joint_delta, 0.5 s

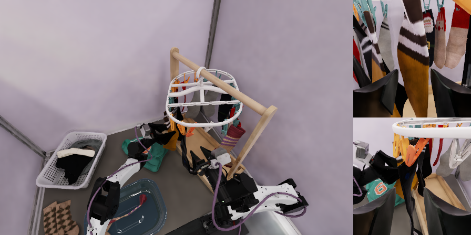R joints 74 26 40 20 69 -32, 199 -235 387, 98 3 18, 3 -100 1, 39. L joints -41 144 113 72 39 -28, 416 -203 288, 5 -86 50, -100 -6 0, 49. Camera -59 -41 916, 63 -26 -73, -38 -92 0

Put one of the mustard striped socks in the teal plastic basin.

R500500500500500500501 L499497494493485509451
